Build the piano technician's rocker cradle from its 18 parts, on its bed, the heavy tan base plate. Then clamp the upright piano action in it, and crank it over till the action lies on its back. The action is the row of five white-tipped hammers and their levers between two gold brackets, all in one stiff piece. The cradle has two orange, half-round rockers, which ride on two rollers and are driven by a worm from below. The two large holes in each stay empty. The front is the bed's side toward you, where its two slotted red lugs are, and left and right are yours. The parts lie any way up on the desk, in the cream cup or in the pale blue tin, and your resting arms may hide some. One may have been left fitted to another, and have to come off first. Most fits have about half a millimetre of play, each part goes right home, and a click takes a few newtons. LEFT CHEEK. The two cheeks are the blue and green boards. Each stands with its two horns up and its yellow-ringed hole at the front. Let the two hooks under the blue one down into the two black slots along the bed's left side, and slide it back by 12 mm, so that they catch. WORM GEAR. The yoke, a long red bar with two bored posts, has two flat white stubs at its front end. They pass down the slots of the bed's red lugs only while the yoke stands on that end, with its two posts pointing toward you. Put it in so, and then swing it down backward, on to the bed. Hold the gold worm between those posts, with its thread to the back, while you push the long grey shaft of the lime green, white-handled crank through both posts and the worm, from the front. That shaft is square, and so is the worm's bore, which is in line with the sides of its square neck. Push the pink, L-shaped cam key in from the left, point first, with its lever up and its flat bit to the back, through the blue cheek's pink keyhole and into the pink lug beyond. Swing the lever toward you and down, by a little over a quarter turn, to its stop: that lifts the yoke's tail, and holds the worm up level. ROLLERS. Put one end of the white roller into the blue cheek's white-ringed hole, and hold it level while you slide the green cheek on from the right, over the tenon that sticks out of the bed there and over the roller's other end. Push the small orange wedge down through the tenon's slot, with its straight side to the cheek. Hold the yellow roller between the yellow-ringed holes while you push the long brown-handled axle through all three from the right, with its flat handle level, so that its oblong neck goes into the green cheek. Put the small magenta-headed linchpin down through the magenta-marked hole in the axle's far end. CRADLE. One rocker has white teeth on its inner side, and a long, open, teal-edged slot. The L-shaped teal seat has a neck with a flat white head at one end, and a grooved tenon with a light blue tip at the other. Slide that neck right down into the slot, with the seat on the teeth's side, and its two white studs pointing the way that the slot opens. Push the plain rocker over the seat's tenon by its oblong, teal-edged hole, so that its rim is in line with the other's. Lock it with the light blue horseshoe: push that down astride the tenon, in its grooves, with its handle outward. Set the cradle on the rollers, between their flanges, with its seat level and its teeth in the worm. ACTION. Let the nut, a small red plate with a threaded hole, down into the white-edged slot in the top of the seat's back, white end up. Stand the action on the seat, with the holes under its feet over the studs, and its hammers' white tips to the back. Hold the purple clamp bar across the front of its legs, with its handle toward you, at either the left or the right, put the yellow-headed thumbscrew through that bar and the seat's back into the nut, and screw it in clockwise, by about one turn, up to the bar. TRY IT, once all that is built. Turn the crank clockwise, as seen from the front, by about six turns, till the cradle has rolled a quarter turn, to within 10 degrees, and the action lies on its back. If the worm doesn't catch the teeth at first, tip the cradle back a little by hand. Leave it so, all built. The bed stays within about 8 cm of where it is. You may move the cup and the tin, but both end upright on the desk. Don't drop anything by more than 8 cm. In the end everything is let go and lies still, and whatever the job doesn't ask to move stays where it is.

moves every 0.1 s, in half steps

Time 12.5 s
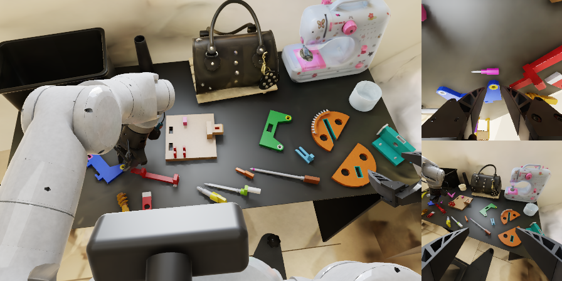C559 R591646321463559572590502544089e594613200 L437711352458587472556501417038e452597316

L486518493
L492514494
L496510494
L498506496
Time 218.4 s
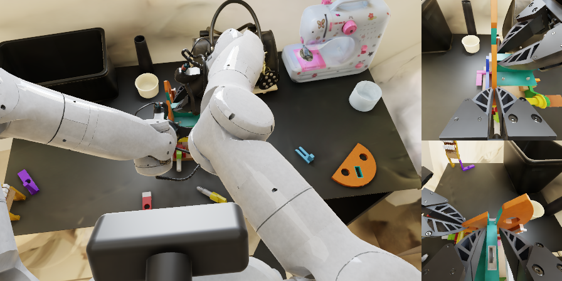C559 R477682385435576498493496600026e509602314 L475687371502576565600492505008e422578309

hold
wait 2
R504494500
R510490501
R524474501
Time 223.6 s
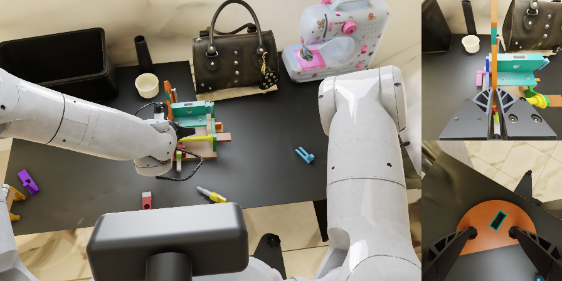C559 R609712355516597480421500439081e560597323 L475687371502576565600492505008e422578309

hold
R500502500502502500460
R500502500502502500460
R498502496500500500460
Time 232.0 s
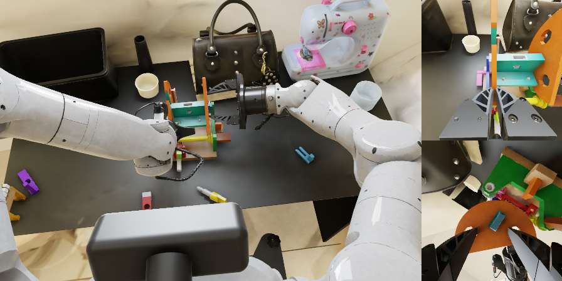C559 R499678384404526509506552415059e579623313 L475687371502576565600493506008e422578309

hold
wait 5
R500502502500498502490 L502498500494500502493
R504506504498498506490 L504498500490500505493
R504508504498500506490 L504498500494500508493
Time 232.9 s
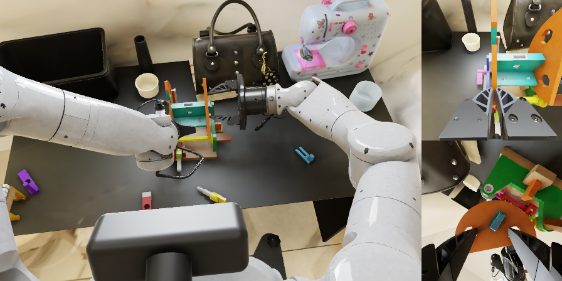C559 R499678384403524508506552415059e577625313 L475687370500578562600495506008e423578309

R504506502498500506490 L504500500498500508492
R504504502500500506490
R504504502 L504500500500500504493
R504504502500500504490e494522492 L502500500500500504493
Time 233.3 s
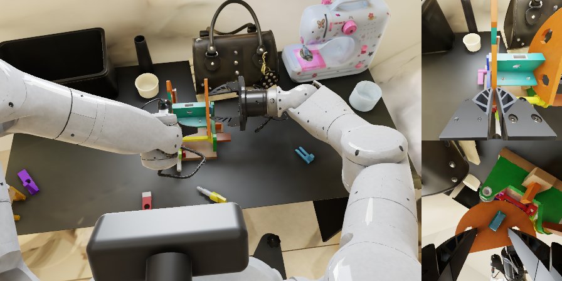C559 R500679384402521507505552414059e574627313 L475687370497579562600499506008e425577310

R504504502e492524492 L504500500500502504493e500508502
Le496508502
hold
hold
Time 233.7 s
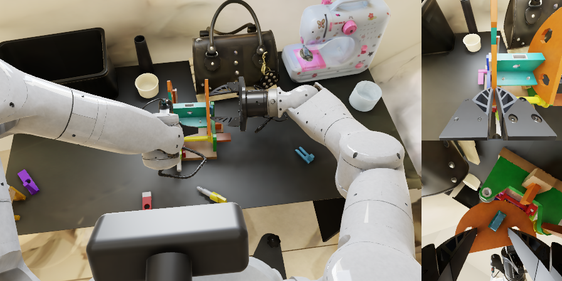C559 R500680384402520507504551414059e573630312 L475687370496579562600500506008e425578310

hold
R502500500500502500514 L502500500500500500514
R502500500500502500512 L502500500500500500509
R502500500498500500510 L500500500500500502505
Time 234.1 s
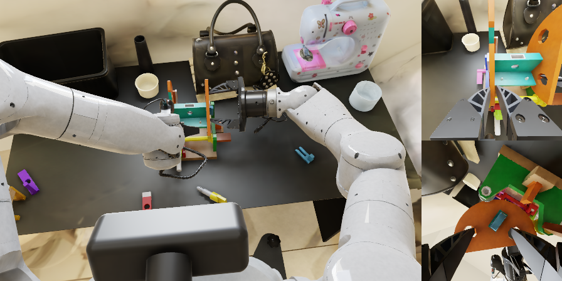C559 R500680384402519507504551414069e574630312 L476687370497579561600500505017e425578310

R506502502 L496500502
L496500502
L496500502
R506498500 L496494498
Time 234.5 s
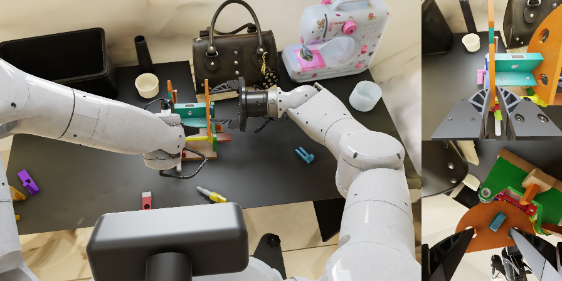C559 R500680384402520507504551414070e574630312 L476687370496579561600501505016e425578310

R512496499 L498488492
R532496496 L501474482
R548494495500500496500 L501464476
R575504488499498482489 L501464480
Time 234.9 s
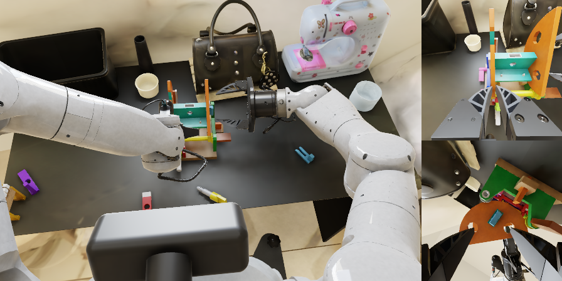C559 R507680383403523507506550414068e578628310 L476683366496579561600501505016e424575309

R589512479498494472489 L501470484
R604524472498492460486e561464475 L500482492e484498493
R608534464497490452492e559458475 L500492500e486506497
R610526466497490450489
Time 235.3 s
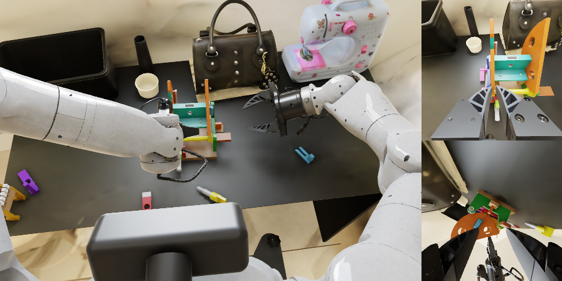C559 R529686377414551500526544414051e590620306 L476679365496579562600501506016e422574308

R612532462495488448492
R612534460495488448488
R612536462495490448492
R612534462495488448491
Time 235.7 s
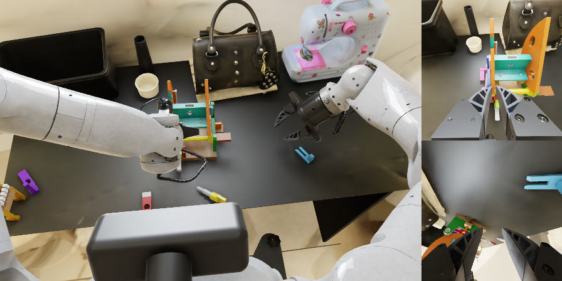C559 R552694369441580492547526416037e597612302 L476680365496579562600501506016e422574308

R610534460495488448494
R604532462495490452500
R598530464493490454500
R572520474494492466500e502474502
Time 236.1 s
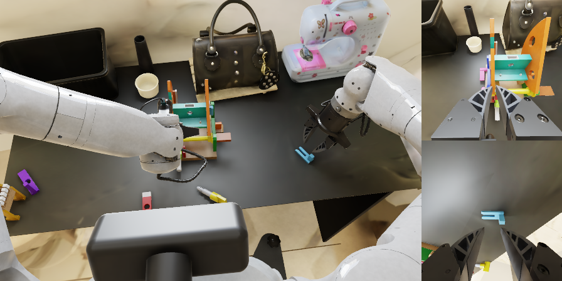C559 R573701362473595485559504419032e600608300 L476680365496579562600501506016e422574308

R543512482497494480500e498474504
R523506491499498490500
R506502496 Le492506500
Le492506500
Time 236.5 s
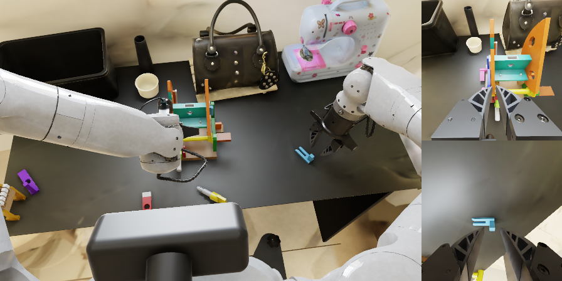C559 R577702360480597484560500420032e600605301 L476679365496579562600501506016e421575308

hold
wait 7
R500506498
R498514498
R496524496
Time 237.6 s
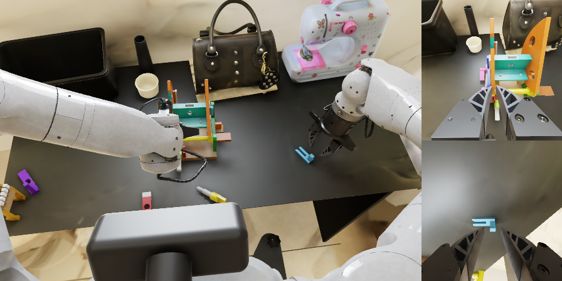C559 R577703360479597484560500420032e599605301 L476680365496579562600501506016e421575308

R496530494
R496528494e487496513
R498524494e487492515
R502516496
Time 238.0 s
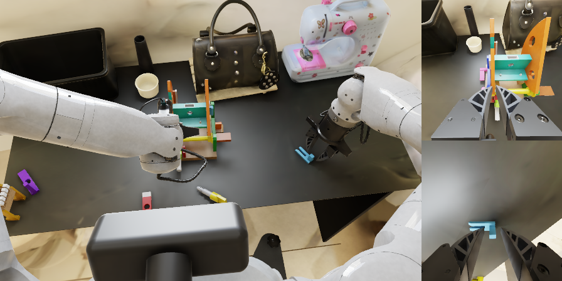C559 R576708359480597484560500420032e598605303 L476680365496579561600501506016e421575308

R500510498
R498506500
R498504498
R498504498500498500468e494492508
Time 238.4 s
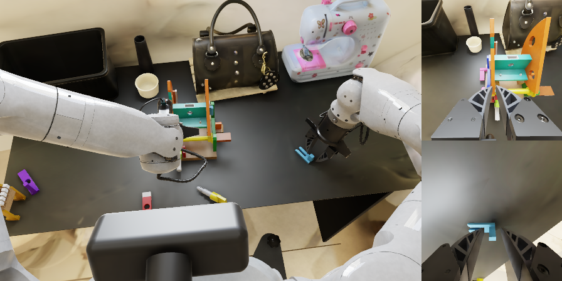C559 R576709359480597484560500420025e597605303 L476680365496579561600501506016e421575308

R498502498500498500468e494492508
R500500498498498500483
R500500500500500500489
R500502500500500500489
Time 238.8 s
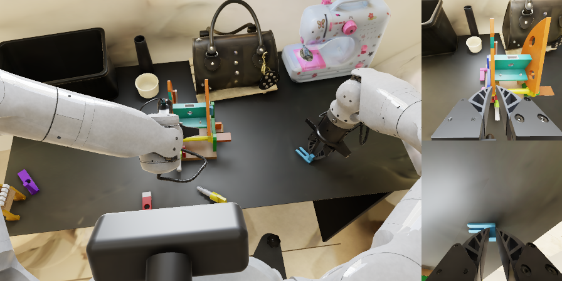C559 R576709359480597484561499420012e596604304 L476680365496579561600501506016e421575308

R498500500500500502489
R500494500
R500490500
R500476500
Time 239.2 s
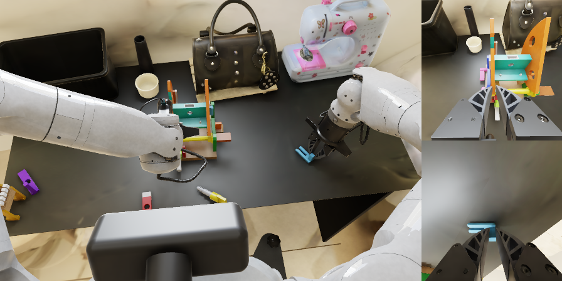C559 R576708359480597484561499420012e597604304 L476680365496579561600501506016e421575308

R500466500
R500466502
R498474500e500474500
R498486500e498480504
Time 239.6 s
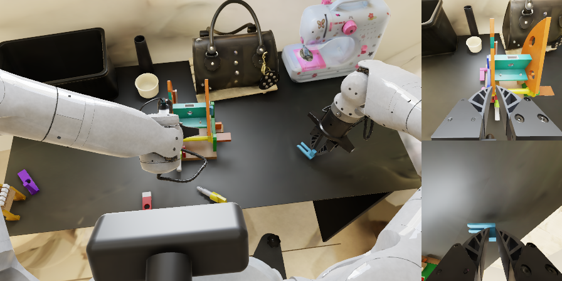C559 R576702359479596484560500420012e598600303 L476680365496579561600501506016e421575308

R502496500
hold
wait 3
R488492505498514504490
R475486511495528510490
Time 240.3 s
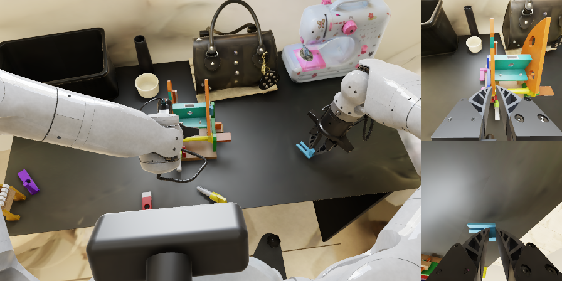C559 R574701359476596484555500416012e598599303 L476680365496579561600501506016e421575308

R451472523489552521490
R432462532484574531490
R424456538476580535490
R422454536468580538490
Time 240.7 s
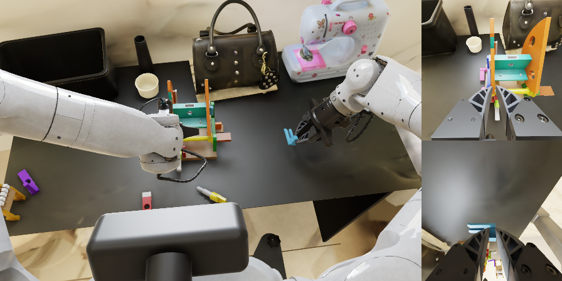C559 R559693366448585491504492400012e598602302 L476680365496579561600501506016e421575308

R418454537462578540490
R418452537457574544490
R420452538451568545490
R420454538445564547490
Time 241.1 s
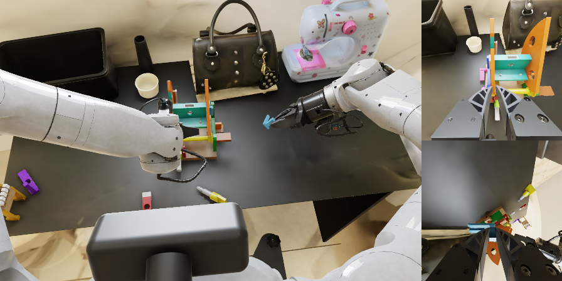C559 R541682374421561502462453421012e598606303 L476680365496579561600501506016e421575308

R416454537441556551490
R416454535437550553490
R418456537433542552490e469532522
R416454535433534556490e465532524
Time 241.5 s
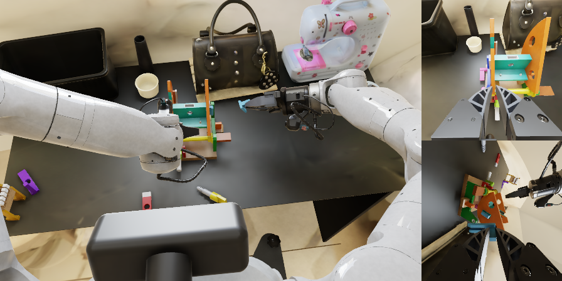C559 R523671382405528512470410469012e593613305 L476680365496579561600501506016e421575308

R420466532435526552490
R422470528439520549490
R437486518460512532490
R450502505479504519490
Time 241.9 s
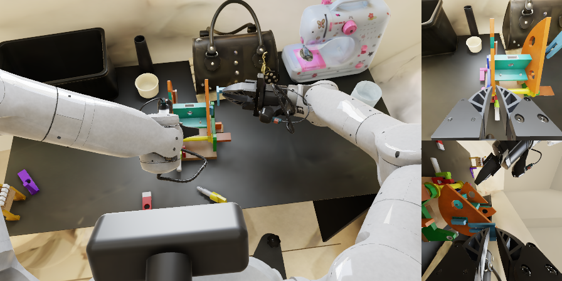C559 R509666387402504519497400507012e586620309 L476680365496579561600501506016e421575308

R472510500489502509490
R482512499
R494506502e489494509
Re494492508
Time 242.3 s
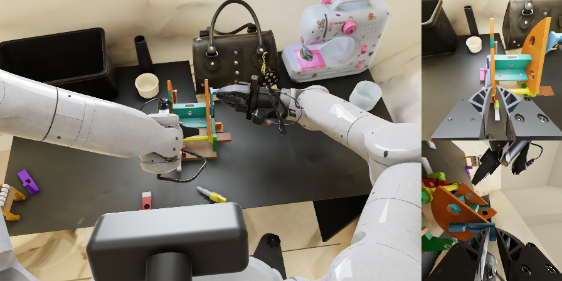C559 R506668387402502519500401511012e584621310 L476680365496579561600501506016e421575308

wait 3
R498500500
hold
R494502498
R492504498
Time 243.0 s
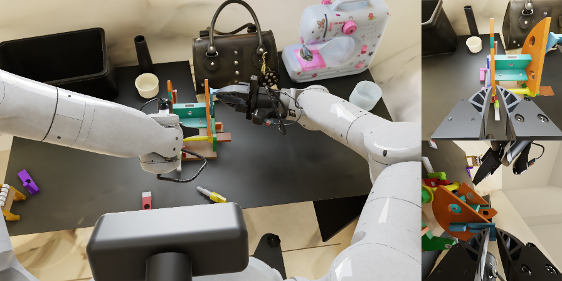C559 R506668387402502519500401510012e584621311 L476680365496579561600501506016e421575308

R492506498
R494506498
R498508498502500500490
R500510498e492494508
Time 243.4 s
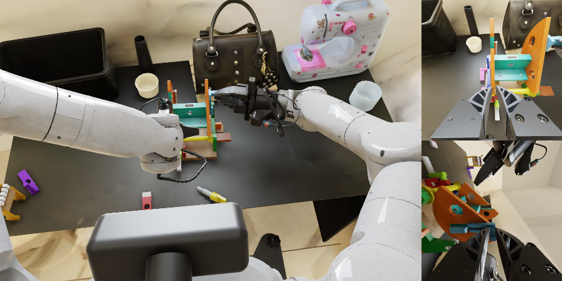C559 R505669387402502519500400510012e583621311 L476680365496579561600501506016e421575308

R500514498e490496507
R500516498
R500510498
R500508498
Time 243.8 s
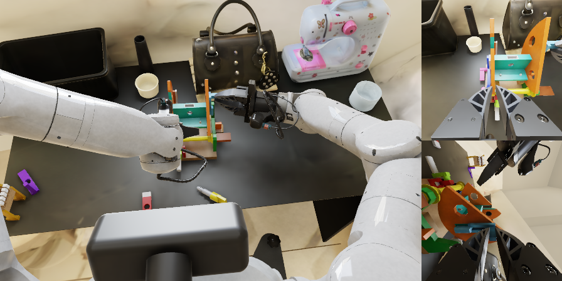C559 R505671387402502519500400509012e581621312 L476680365496579561600501506016e421575308

R500504498
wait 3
R500504498
R500506498
R500508500
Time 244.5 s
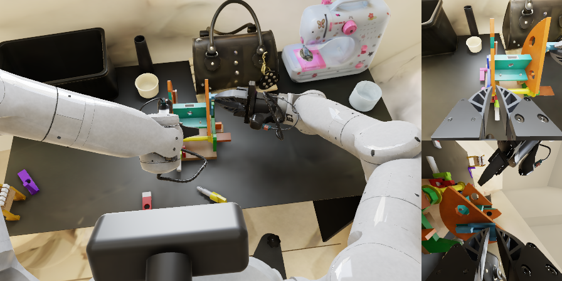C559 R505672386402502519500400509012e581622312 L476680365496579561600501506016e421575308

R500512500
R500512498
R500514498
R500514498
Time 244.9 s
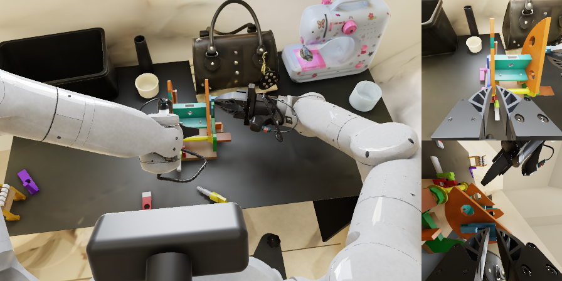C559 R505674386402502519500400509012e579623312 L476680365496579561600501506016e421575308

R500514498
R500514498e488500507
R500516498e486500507
R500516498
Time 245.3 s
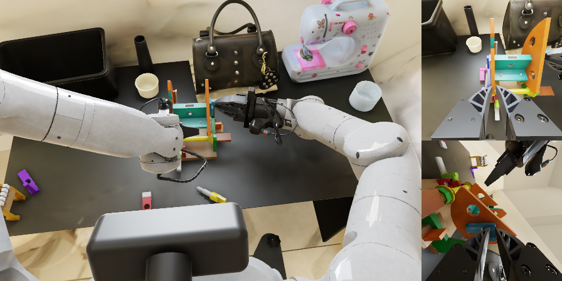C559 R505677386402502519500400509012e577624313 L476680365496579561600501506016e421575308

R500514500
R500510500
R500506500
R500506498
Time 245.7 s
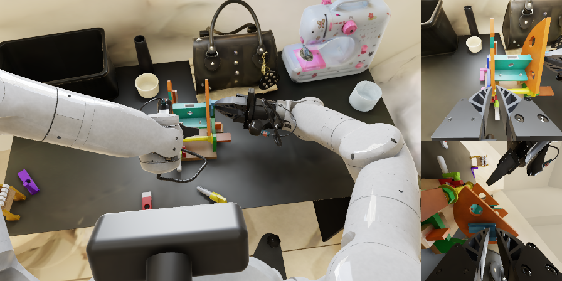C559 R505678386402502519500400509012e576625313 L476680365496579561600501506016e421575308

R500506498
R500504498
R500504498
R500504500
R500504500
R500504500
R500504498
R500504498
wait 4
R500504500498500498514 L493510486492500498509
R500504500498500498509 L486520473486498497509
R506502496500500498505 L471540448470496496514
